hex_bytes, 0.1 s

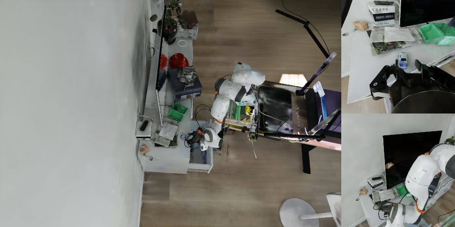R 148 1794 795, -71 58 41, 48 -3 88, 62. Camera 2320, 0 87 50, 100 0 0

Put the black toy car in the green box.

7FF7FF8068088088074D2
